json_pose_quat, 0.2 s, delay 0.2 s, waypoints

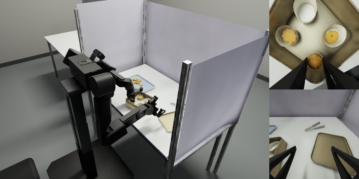R 446 -225 106, 94 0 -35, 0 -100 0, 99. L 384 39 50, 18 -12 -98, -58 -82 0, 41. Camera -396 -1059 1075, 49 67 -56, 81 -59 0
{"right": {"position": [0.446, -0.225, 0.106], "rotation": [0.001, -0.823, 0.001, -0.569], "gripper": 0.099}, "left": {"position": [0.384, 0.039, 0.050], "rotation": [0.032, 0.947, -0.301, 0.104], "gripper": 0.041}}

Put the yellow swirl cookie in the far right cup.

{"right": {"position": [0.446, -0.227, 0.107]}, "left": {"position": [0.381, 0.040, 0.046], "rotation": [0.029, 0.950, -0.296, 0.098], "gripper": 0.045}}
